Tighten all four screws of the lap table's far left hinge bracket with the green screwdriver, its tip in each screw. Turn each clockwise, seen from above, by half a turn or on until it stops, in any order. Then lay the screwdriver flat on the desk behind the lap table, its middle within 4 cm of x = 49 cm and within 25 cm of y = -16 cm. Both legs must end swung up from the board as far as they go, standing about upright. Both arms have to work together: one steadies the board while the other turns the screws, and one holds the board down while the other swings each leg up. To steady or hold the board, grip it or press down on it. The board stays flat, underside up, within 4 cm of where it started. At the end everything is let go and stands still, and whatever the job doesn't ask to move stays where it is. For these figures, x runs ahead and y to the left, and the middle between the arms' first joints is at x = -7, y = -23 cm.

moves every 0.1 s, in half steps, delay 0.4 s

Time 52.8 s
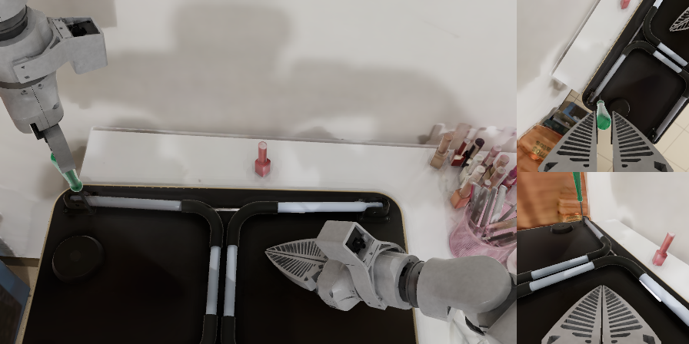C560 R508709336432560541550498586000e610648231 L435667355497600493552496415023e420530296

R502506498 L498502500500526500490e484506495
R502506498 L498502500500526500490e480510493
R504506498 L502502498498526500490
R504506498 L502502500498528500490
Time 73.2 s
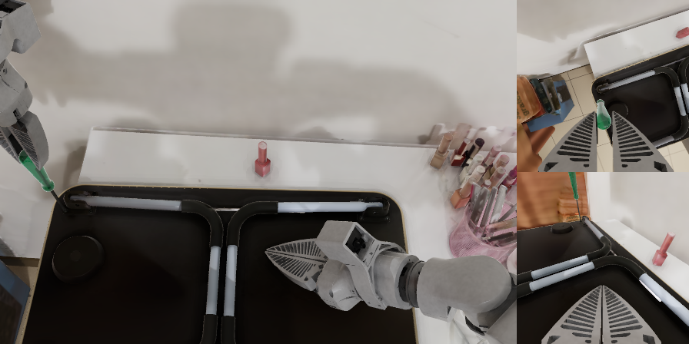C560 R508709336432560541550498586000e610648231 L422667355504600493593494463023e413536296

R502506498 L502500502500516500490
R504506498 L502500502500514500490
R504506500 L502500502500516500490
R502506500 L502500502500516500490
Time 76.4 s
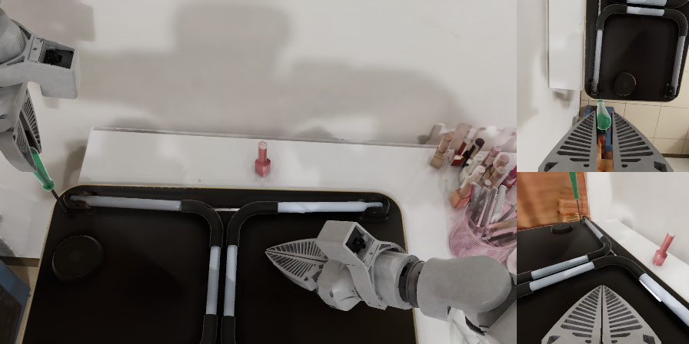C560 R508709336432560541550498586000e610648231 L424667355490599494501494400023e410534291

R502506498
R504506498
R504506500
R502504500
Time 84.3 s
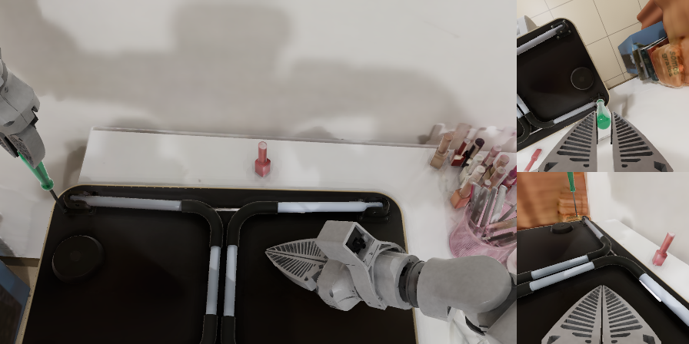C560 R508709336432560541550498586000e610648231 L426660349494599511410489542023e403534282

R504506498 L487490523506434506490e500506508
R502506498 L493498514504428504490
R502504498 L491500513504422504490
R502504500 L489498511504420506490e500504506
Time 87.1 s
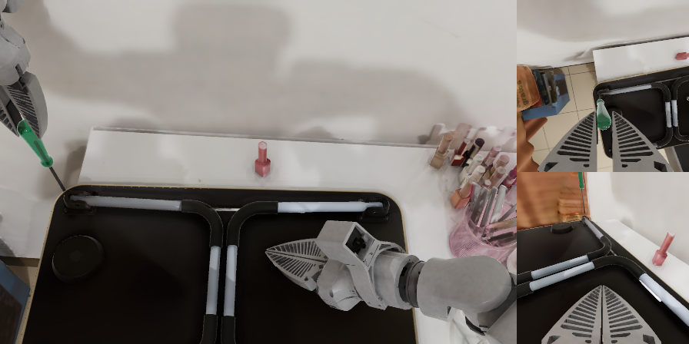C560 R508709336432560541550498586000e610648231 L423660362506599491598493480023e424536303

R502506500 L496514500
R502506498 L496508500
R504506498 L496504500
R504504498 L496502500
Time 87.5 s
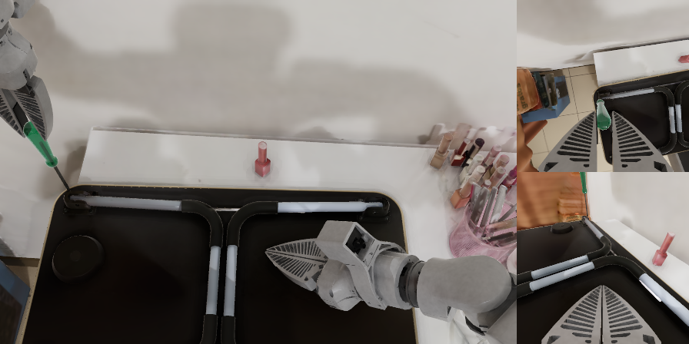C560 R508709336432560541550498586000e610648231 L423664363505600492598493481023e424537304

R502504498 Le510496501
R502506500 Le510496501
R502506500 L502494506
R502504498 L502494506
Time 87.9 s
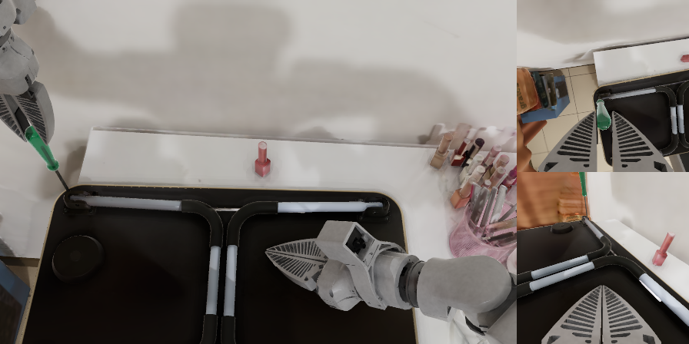C560 R508709336432560541550498586000e610648231 L423665363505600492598493481023e424537304

R504506498 L500496504
R502506498
R502504500
R502504500
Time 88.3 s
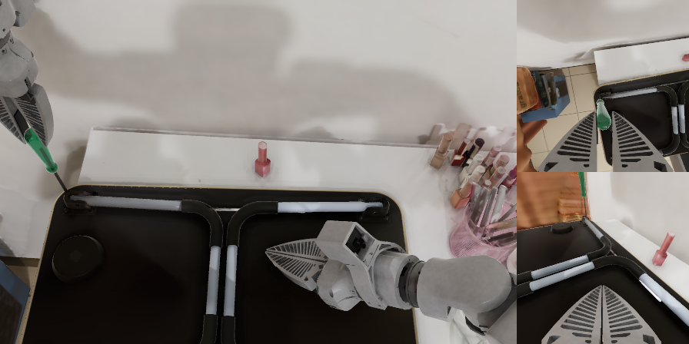C560 R508709336432560541550498586000e610648231 L422666363505600492598494481023e425537305

R502506498
R502506498
R502504500
R502504498
R504506498
R502506500 L498500500
R502504500 L498502498504500500490
R502504498 L496502500
R504506498
R502506500
R502504498
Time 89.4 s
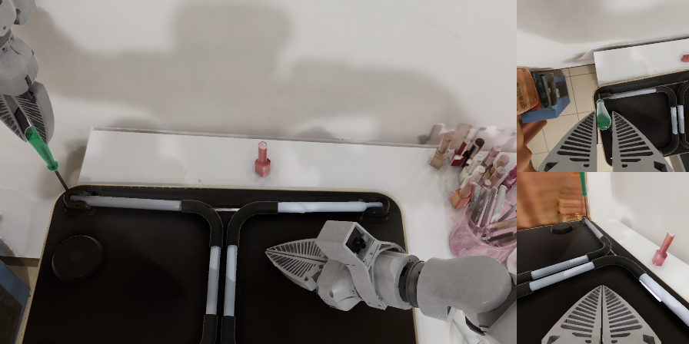C560 R508709336432560541550498586000e610648231 L423665363505600492598494481023e425537305

R502504498 L500502500
R502506500 L500504500
R502506500
R502504498
R504506498
R502506498 L500504498
R502504498
R502504500
R502506500
R502506498 L500502500
R504506498
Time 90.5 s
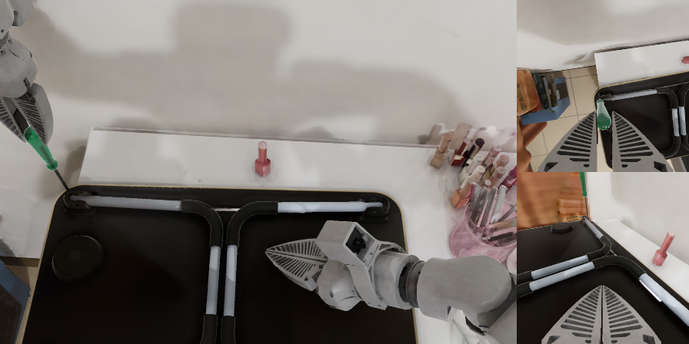C560 R508709336432560541550498586000e610648231 L422666363505600494598494481023e423536303

R504506498
R502504498
R502504500 L500502500
R502506500
R502506498
R502506498
R504504500
R502504498
R502506498 L500502500
R502506500
R502504500 L500504500
R502504498 L500504500
R504506498 L500504500
R502506498 L500504500
R502504498 L500504500
R502504500
R502506500
R502506498
R504506498
R504506498
R502504498
R502504500
R502506500
R502506498
R504506498
R504506498
R502504498 L498498498
R502504500 L498496498
R502506500 L498492498
R502506498 L498488498
R504506498 L498490498498504500490
R504504498 L498494498
R502504498 L500498498500504500490
R502506500 L498502498
R502506500
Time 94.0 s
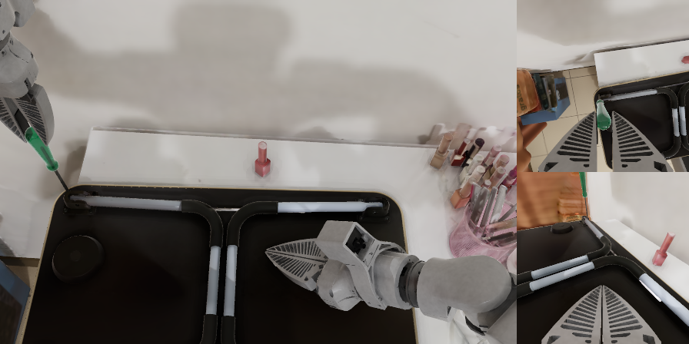C560 R508709336432560541550498586000e610648231 L422666363505600494598494480023e423536303

R502504498 L502498502
R504506498
R502506498
R502504498
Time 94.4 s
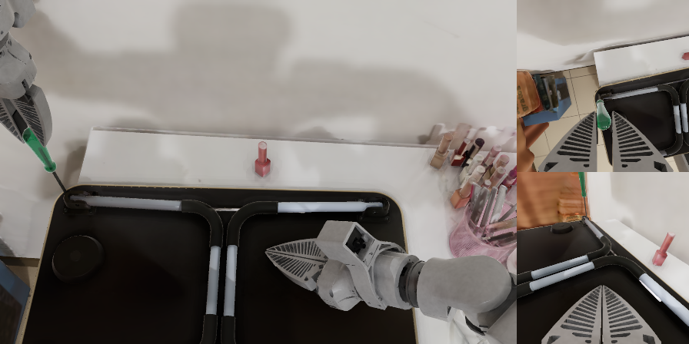C560 R508709336432560541550498586000e610648231 L422666363505600493597494478023e423536303

R502504500
R502506500
R502506498
R504506498
R504504498
R502504498
R502506500
R502506500
R502504498 L500498500
R504506498 L500498500502502498490
R502506498
R502504498
R502504500 L500502502
R502506500
R502506498
R504506498 L500502500
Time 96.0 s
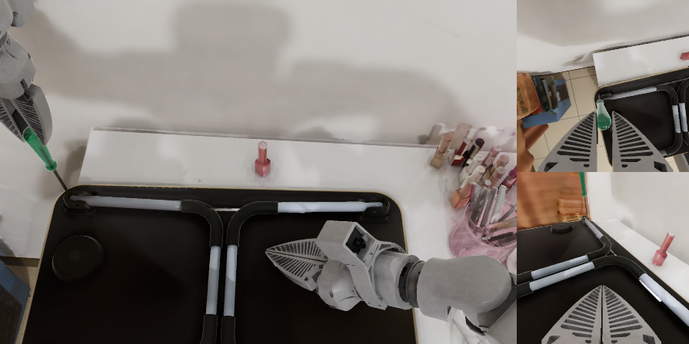C560 R508709336432560541550498586000e610648231 L422666363505600494597493477023e422536303

R504504498
R502504498 L500504500
R502506500
R502506500
R502504498
R504506498
R502506498
R502504498
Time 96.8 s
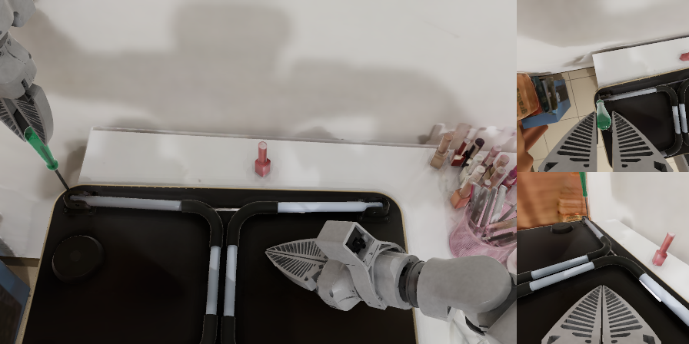C560 R508709336432560541550498586000e610648231 L422666363506600495597493477023e422536303

R502504500 L500502500
R502506500
R502506498
R504506498
R504504498
R502504498 L500502500
R502506500
R502506500
R502504498
R504506498 L500502500
R502506498
R502504498 L500504500
R502504500
R502506500
R502506498
R504506498
R504506498
R502504498
R502504500
R502506500
R502506498
R502506498
R502504498
R502504498
R502506500
R502506500 L500498498
R502506498 L500494498
R504506498 L498492498
R504506498 L498488498
R502504498 L498488498498502500490
R502504500 L498490498498506500490
R502506500 L500494498500508500490
R502506498 L500498496500508500490
R502506498 L502498498500506500490
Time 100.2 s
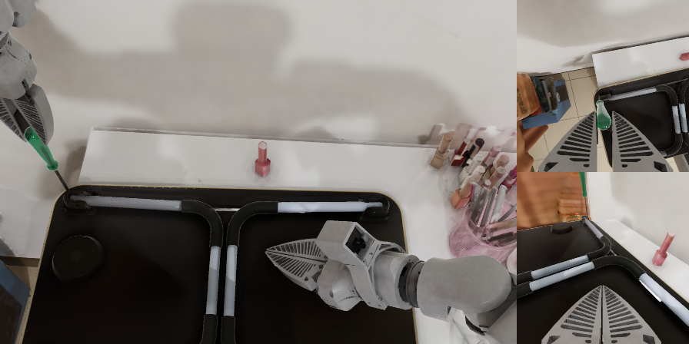C560 R508709336432560541550498586000e610648231 L422666363506600495597493476023e422536303

R502504498 L502498502500506500490
R502504498 L502498500500508500490
R502506500 L502498500500508500490
R502506500 L502498498498508500490e512494501
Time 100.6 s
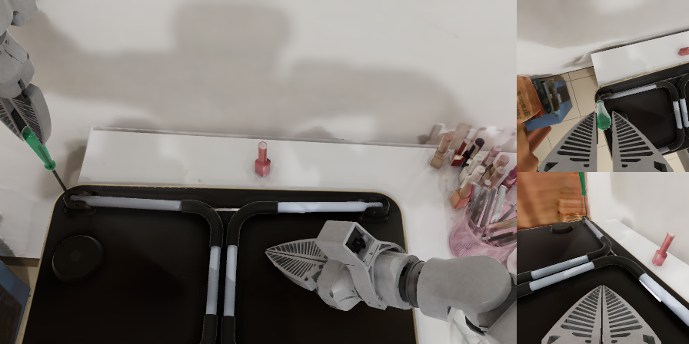C560 R508709336432560541550498586000e610648231 L422665363505600494596493471023e422536302

R502504498 L502498500500508500490e512494503
R504506498 L498500500500508500490
R502506498 L500498502500508500490
R502504498 L500500500500508500490
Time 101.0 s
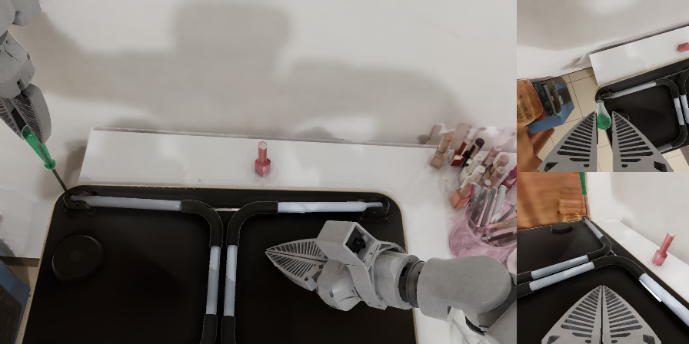C560 R508709336432560541550498586000e610648231 L422665363504600494594494467023e422536302

R502504500 L502502500500508500490
R502506500
R502506498
R504506498
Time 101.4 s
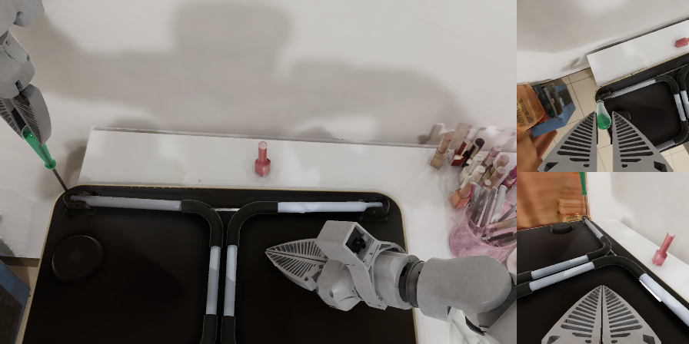C560 R508709336432560541550498586000e610648231 L422665363504600493592493462023e423535302

R504504498
R502504498
R502506500
R502506500
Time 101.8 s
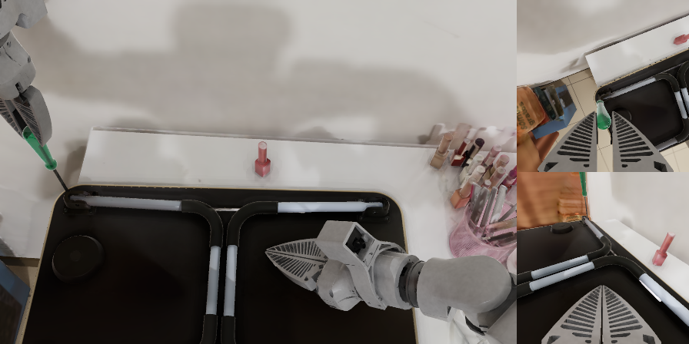C560 R508709336432560541550498586000e610648231 L423665363504600493591493459023e423535302

R502504498
R504506498
R502506498
R502504498
R502504500
R502506500
R502506498 L500502500
R504506498 L498504500
R504504498
R502504498
R502504500
R502506500 L500504498
R502506498 L500504498
R502506498
R502504498 L500502500
R502504498
R502506500
R502506500 L500502500
R502504498
R504506498
R502506498
R502504498
R502504500 L500502500
R502506500
R502506498
R504506498
R504504498
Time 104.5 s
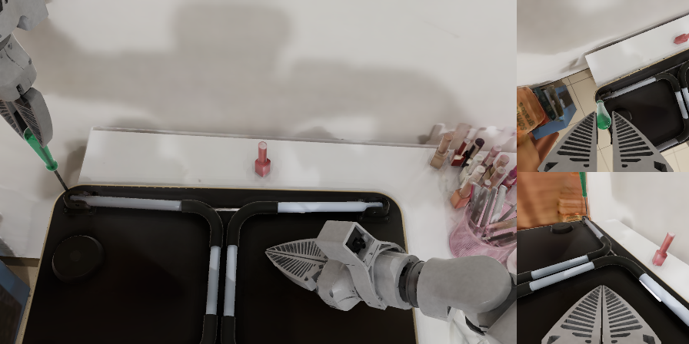C560 R508709336432560541550498586000e610648231 L423666363504600493591493459023e423535302

R502504498 L500502500
R502506500
R502506500
R502504498
R504506498 L500504500
R502506498 L500504500
R502504498 L500504500
R502504498
R502506498
R502506498
R502504500
R502504498
R502506498
R502506498
R502504498
R502504498
R502506498
R502506498
R502504500
R502504500
R502506498 L500498500
R502506498 L500496500
R502504498 L500492498
R502506498 L500488498
R502506498 L500488498500494500490
R502504500 L496490500500488500490
R502504498 L494492500500484500490
R502506498 L494494500500482500490
R502506498 L496496498500482500490
R502504498 L494496500500482500490
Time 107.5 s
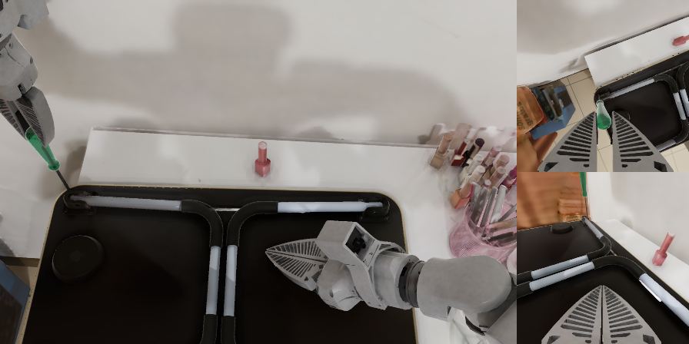C560 R508709336432560541550498586000e610648231 L423665363505600493592493461023e423535302

R502504500 L494496500502484502490
R502506500 L496496500502484502490
R502506498 L500494504502484500490
R502506498 L498494504500484500490
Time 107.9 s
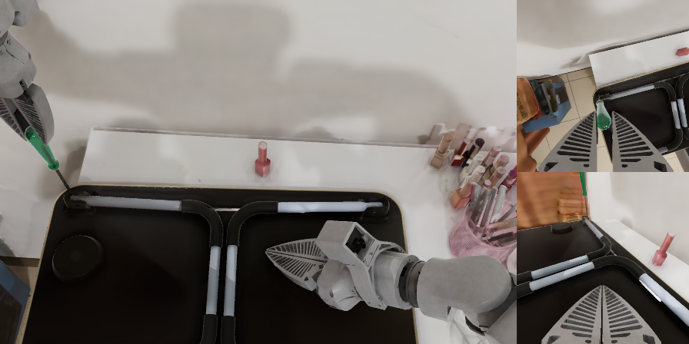C560 R508709336432560541550498586000e610648231 L423665363507600494596492473023e423536302

R502504498 L496496506502484500490e490506499
R502504498 L496498504502484500490e484506495
R502506500 L500500500500484500490
R502506498 L498500502500484500490
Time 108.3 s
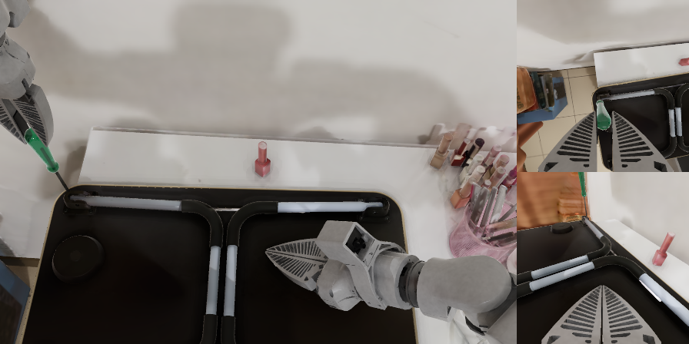C560 R508709336432560541550498586000e610648231 L423665362508600495598492485023e423535302

R502504498 L496496506502490500490e490504497
R502504498 L496494506e486504495
R502506498 L502496502
R502506498
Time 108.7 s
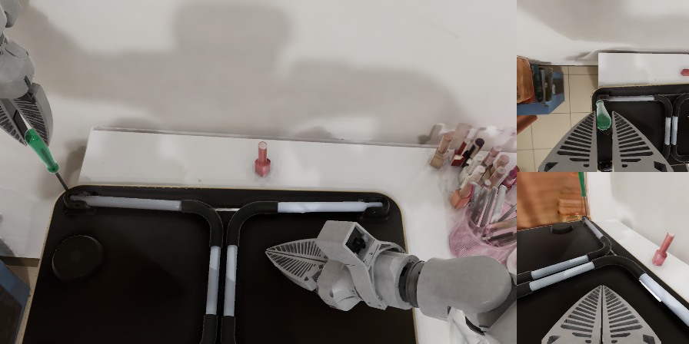C560 R508709336432560541550498586000e610648231 L422666362508600496600492496023e421536302

R502504498 L502496498
R502504500
R502506498
R502506498
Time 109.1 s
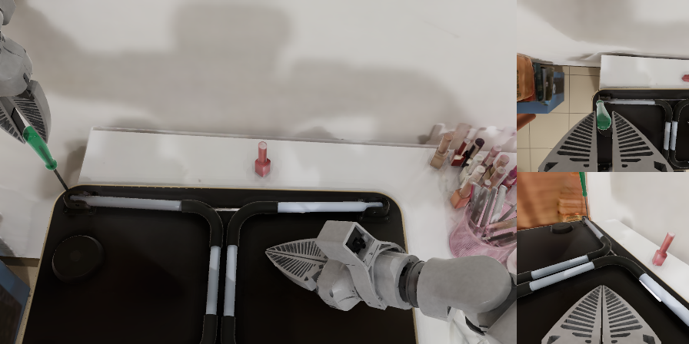C560 R508709336432560541550498586000e610648231 L421666363508600497600492499023e420536301

R502504498
R502504498
R502506498
R502506498
R502504500
R502504500 L500502500
R502506498 L502504500
R502506498
R502504498 Le484510497
R502504498 Le480512495
R502506498 L498508494
R502506498 L498504500
R502504500 L498502502
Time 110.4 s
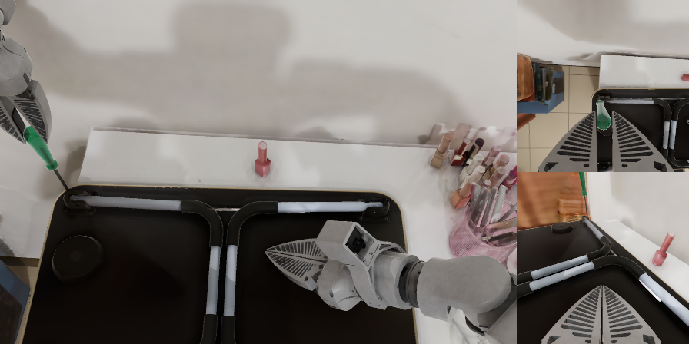C560 R508709336432560541550498586000e610648231 L422665363508600497600492499023e420536301

R502504498
R502506498
R502506498 L498502500e484510497
R502504498 Le484510497
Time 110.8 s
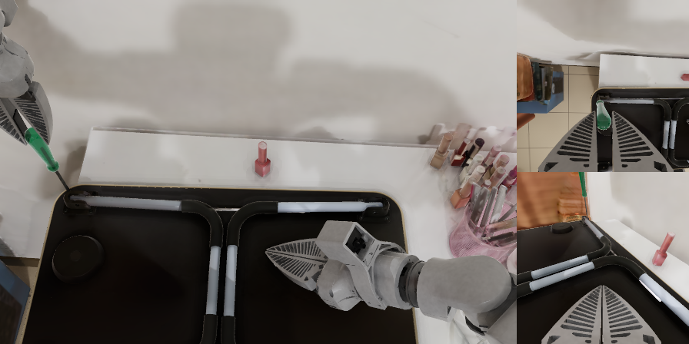C560 R508709336432560541550498586000e610648231 L422666362509600497600491499023e418537301

R502504498 L500504496
R502506498
R502506500
R502504500
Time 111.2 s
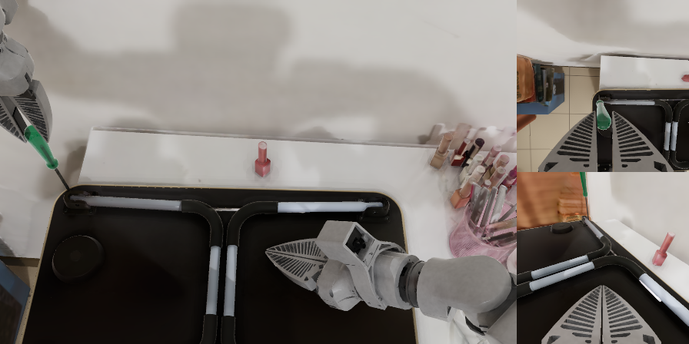C560 R508709336432560541550498586000e610648231 L422666363508600498600492499023e416538300

R502504498
R504506498 L500502500
R502506498
R502504498
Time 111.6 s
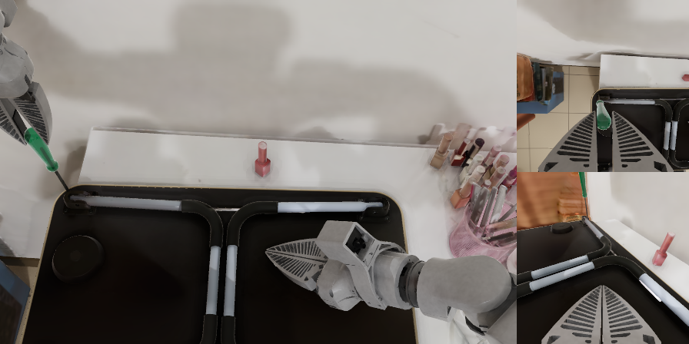C560 R508709336432560541550498586000e610648231 L422666363508600497600492499023e416539300

R502504498
R502506498
R502506498
R502504498 L500502500
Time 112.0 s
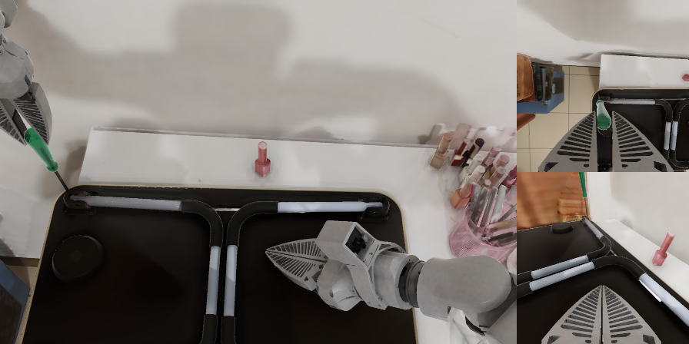C560 R508709336432560541550498586000e610648231 L422667363508600497600492499023e415539300

R502504500
R502506500 L500502500
R502506498 L500504500
R502506498
R502504498
R502504498
R502506498
R502506498
R502504500
R502504500
R502506498
R502506498
R502504498
R502504498
R502506498
R502506498
R502504498
R502504500 L500500500500504502490
R502506498 L500502500500508502490
R502506498 L500502498500510500490
R502504498 L500502496498512500490
R502504498 L500502494498514500490
R502506498 L498502494498514500490
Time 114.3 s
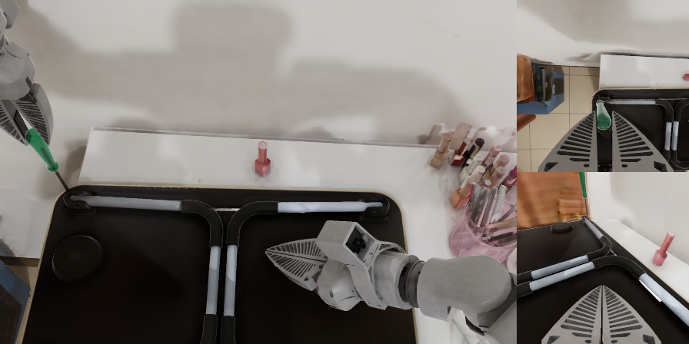C560 R508709336432560541550498586000e610648231 L422667363508600497600492498023e415539301

R502506498 L498502494498512500490
R502504498 L500502494498512502490e516492505
R502504500 L500502494498514502490e522486507
R502506498 L500500496498516502490
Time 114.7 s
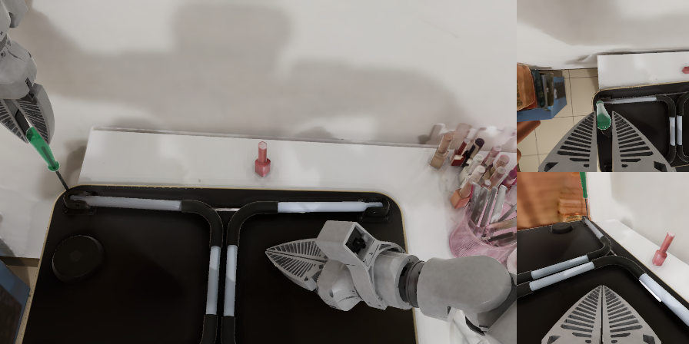C560 R508709336432560541550498586000e610648231 L422667364507600497599492488023e415540301

R502506498 L498500494498514500490
R502504498 L498502494498512500490
R502504498 L498502494498512500490e518488503
R502506498 L498502494498512502490e524484505
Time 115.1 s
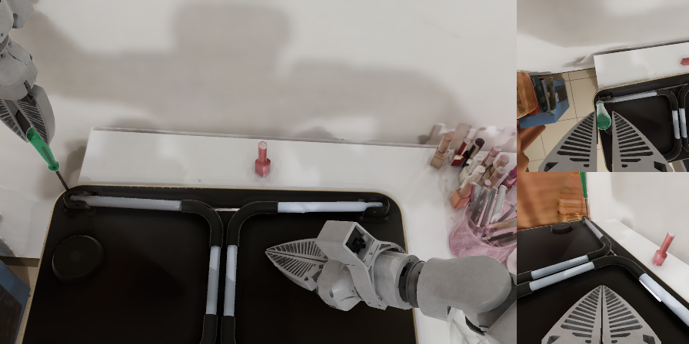C560 R508709336432560541550498586000e610648231 L423667364506600496597493479023e417539301

R502506498 L500500496498514502490
R502504498 L500500494498512502490
R502504498 L498502494498512502490
R502506498 L498502494498512502490
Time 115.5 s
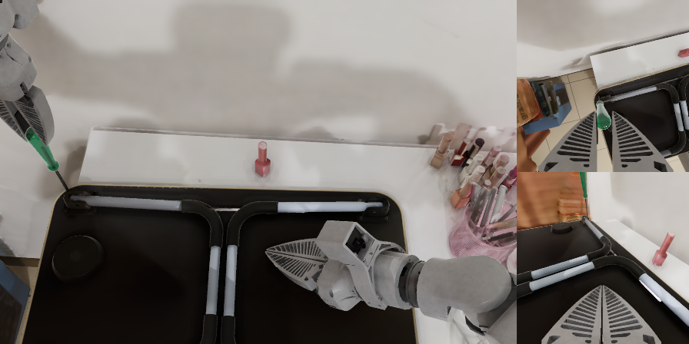C560 R508709336432560541550498586000e610648231 L422667364506600495595492471023e417539302

R502506498 L498502494498512500490e514488499
R502504498 L498502496500514500490e516488499
R502504498 L498500496500514502490
R502506498 L500500496498514502490
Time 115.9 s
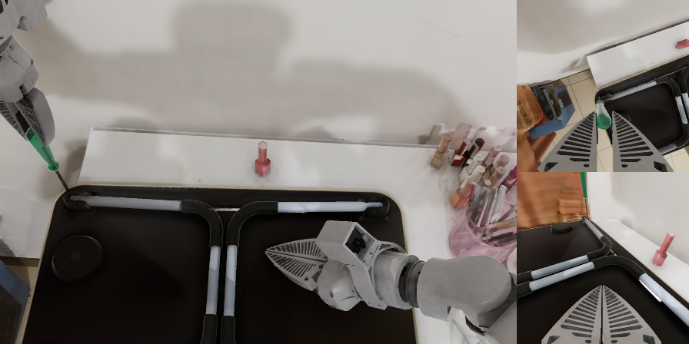C560 R508709336432560541550498586000e610648231 L423667364505600494592493462023e420537302

R502506498 L498502496498514502490
R502504498 L498502496498514502490
R502504498 L496502496500516500490
R502506498 L496502494500516500490
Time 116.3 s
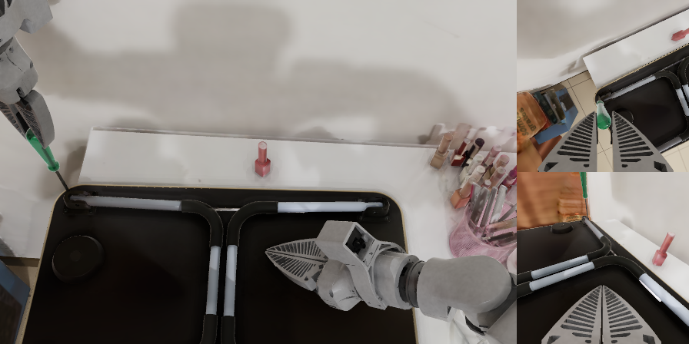C560 R508709336432560541550498586000e610648231 L423667364504600494588493453023e422536302

R502506498 L498500496498516502490
R502504498 L498500496498518502490
R502504498 L496502496498520502490e488504495
R502506498 L496502496500520500490e482504493
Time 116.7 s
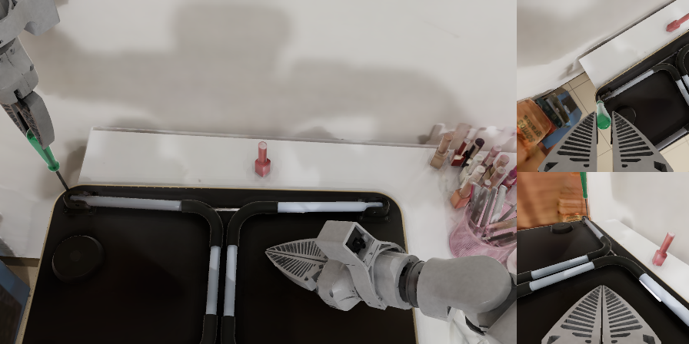C560 R508709336432560541550498586000e610648231 L423667364503600493582494443023e422535302

R502506498 L496502494500518500490
R502504498 L496500496500520502490
R502504498 L498502498498522502490
R502506498 L496502498498524502490e488506497
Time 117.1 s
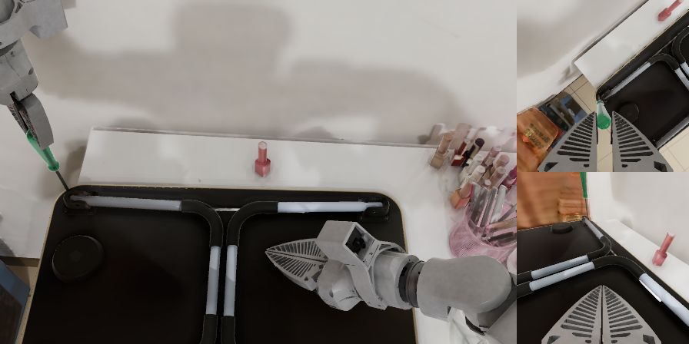C560 R508709336432560541550498586000e610648231 L424667364501600492575494434023e422535302

R502506498 L496500498498524502490e482506493
R502504498 L496502496500524500490
R502504498 L498502498500526500490
R502506498 L498502498500528500490
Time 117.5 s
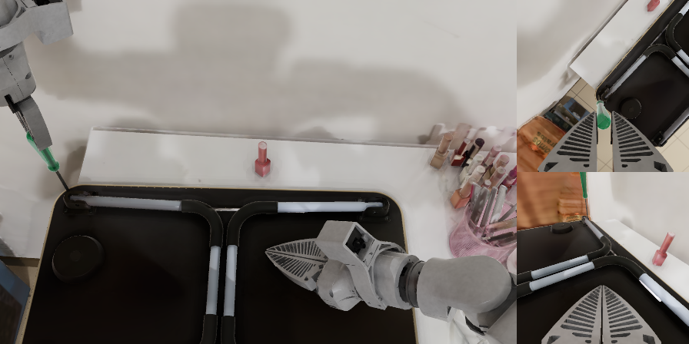C560 R508709336432560541550498586000e610648231 L424667364499600492562494422023e421534301

R502506498 L498502498500528502490
R502504498 L500500498500528502490
R502504498 L498500500498530502490e482508493
R502506498 L498502500498530502490e478512493
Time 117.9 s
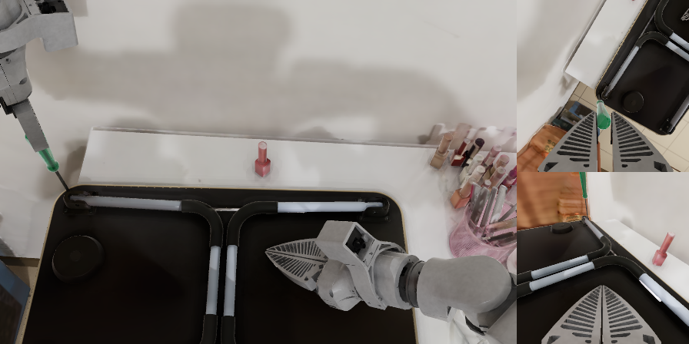C560 R508709336432560541550498586000e610648231 L424667363497600492547494412023e418535299

R502504498 L498504498500528500490
R502504498 L500502498500530500490
R502506498 L500500500500518500490
R502506498
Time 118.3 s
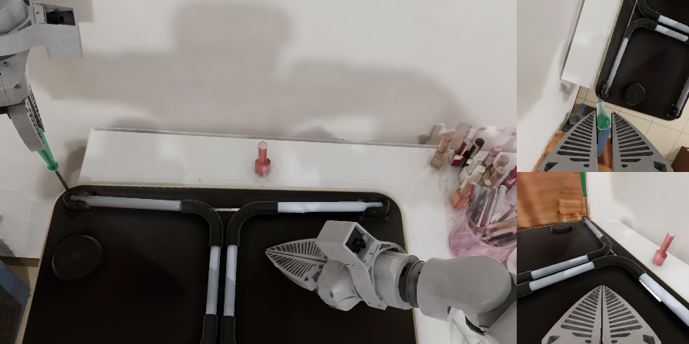C560 R508709336432560541550498586000e610648231 L424667363494599492530494405023e418535298

R502504498
R502504498
R502506498
R502506498
